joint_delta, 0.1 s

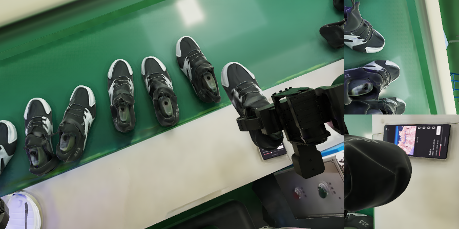R joints -111 -83 117 -142 30 -27 73, 304 -240 186, 28 0 -96, 0 100 0, 78. L joints 26 27 46 -132 14 52 -52, 373 440 165, 78 -30 -56, -36 -93 0, 94. Camera 207 25 943, 23 -9 -97, -38 -92 0

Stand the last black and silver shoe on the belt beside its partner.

R463475472544453426511459
